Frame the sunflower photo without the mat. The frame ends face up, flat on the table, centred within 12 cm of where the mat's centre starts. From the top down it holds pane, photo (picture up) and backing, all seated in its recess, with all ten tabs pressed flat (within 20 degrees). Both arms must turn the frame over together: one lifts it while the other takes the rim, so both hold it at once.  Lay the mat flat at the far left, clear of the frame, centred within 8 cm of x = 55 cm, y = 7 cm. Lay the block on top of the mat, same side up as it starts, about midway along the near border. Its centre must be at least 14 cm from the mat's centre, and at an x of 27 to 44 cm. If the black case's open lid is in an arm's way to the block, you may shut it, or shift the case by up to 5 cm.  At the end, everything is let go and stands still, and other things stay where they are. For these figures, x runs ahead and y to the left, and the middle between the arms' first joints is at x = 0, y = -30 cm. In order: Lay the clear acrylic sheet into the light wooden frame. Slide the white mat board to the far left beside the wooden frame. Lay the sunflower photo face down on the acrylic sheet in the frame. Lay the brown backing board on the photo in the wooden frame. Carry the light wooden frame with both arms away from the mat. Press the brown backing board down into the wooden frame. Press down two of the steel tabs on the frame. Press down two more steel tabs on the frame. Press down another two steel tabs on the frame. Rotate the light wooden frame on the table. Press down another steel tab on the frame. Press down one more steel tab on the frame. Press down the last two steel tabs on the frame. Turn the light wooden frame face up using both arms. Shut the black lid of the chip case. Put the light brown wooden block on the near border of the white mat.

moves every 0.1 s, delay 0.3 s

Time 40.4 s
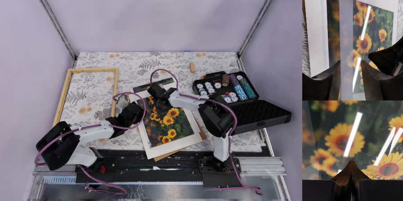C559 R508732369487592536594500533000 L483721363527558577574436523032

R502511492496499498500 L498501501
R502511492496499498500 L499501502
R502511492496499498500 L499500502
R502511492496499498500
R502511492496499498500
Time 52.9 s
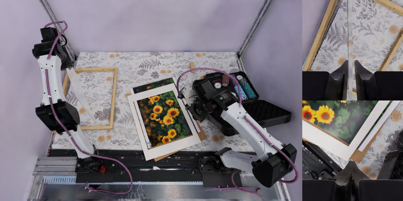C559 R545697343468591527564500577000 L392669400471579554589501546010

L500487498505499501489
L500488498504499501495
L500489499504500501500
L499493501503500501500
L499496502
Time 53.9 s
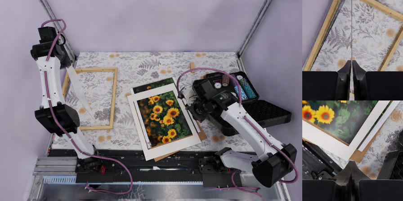C559 R545697343468591527564500577000 L392665400470576558589499546003

hold
L500502500
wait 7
L499499500
L499496499
L498493499
L498490499
L498491499
L499496499
L500503498497501499498
L500504498496501499498
L500504499497501499498
L500503500
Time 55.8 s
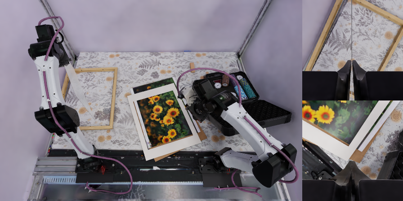C559 R545697343468591527564500577000 L391662400469574560588499547003

L500503500
hold
hold
hold
hold
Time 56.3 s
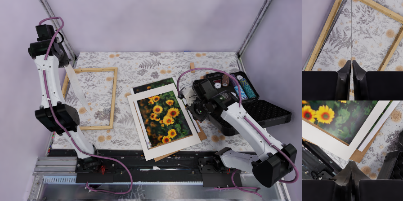C559 R545697343468591527564500577000 L391663400470576558588500547003

hold
hold
L498500501500501501498
L495500501500502500498
L493500501
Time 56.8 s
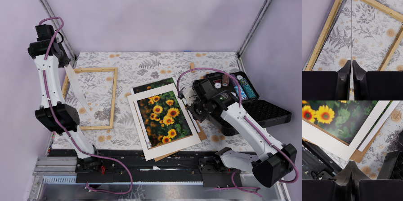C559 R545697343468591527564500577000 L391663400470576558589500546003

L492500501501503500498
L482501501500507502498
L473501503499511503498
L467501505499514504498
L468500507499516505498
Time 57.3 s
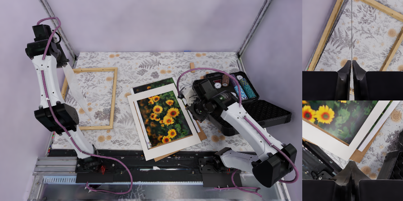C559 R545697343468591527564500577000 L388663399471576558590500544003

L476502504498519506498
L482502503498521506498
L488501501498521506498
L492501501498520507498
L497503501498518507498
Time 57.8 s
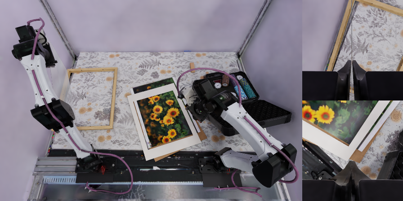C559 R545697343468591527564500577000 L374663400476575561595506531003

L501504500498516507498
L503505500499514507498
L503506499499512507498
L503502499501509507498
L504491498503506507498
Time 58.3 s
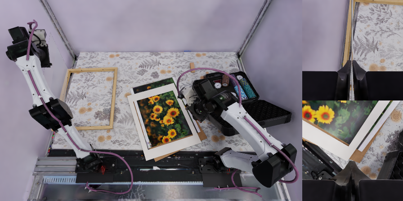C559 R545697343468591527564500577000 L371664400482576563598514512003

L506488496504504507498
L506488496504503507498
L506491496504503507498
L507491497503503507498
L509492498503503507498
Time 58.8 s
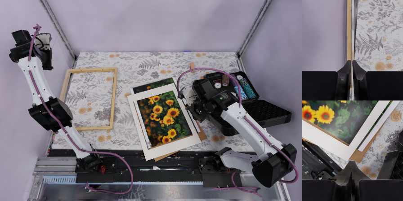C559 R545697343468591527564500577000 L371668400483576562598518504003

L511493499503503507498
L512495499503502507498
L513495499503500507498
L512496499503499507498
L512497500503498507498
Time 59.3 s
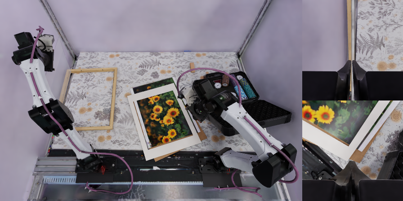C559 R545697343468591527564500577000 L373669399483575564598522500003

L517498500503498507514
L523497501503497508508
L531501501503497511506
L535504501503497514500
L535507500503496517500
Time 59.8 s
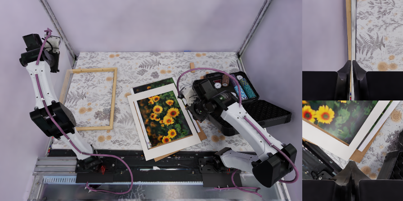C559 R545697343468591527564500577000 L378670399478574563596529499013

L533507500504495519500
L528508501505494519500
L526510500506494519500
L523510500507493518500
L523510500507493518500
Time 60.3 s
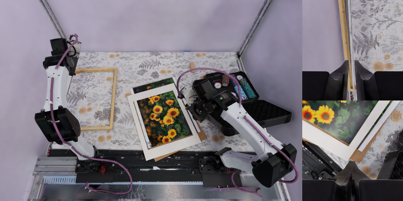C559 R545697343468591527564500577000 L394677400468571562589545493010

L522510500508493516504
L522512499508493515500
L522515498508493513500
L522516498508493513500
L522521498507494510506
